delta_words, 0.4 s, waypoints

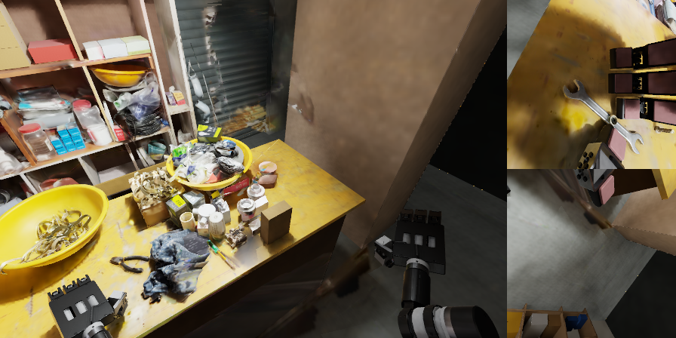R 458 671 418, -21 62 76, 97 6 21, 117, tips -37 85 167, 69 210 227, 67 239 202, 64 257 170. L -490 812 307, 4 59 80, 99 -13 5, 20, tips -20 -100 154, -24 -119 138, -37 -135 112, -39 -155 88. Base. Camera 816, 0 62 78, 100 0 0

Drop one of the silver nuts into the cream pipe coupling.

R right 0t499500499i499500500m499500500r499500500 L up 4 near 1 close 1t500500500i500500500 B500500500
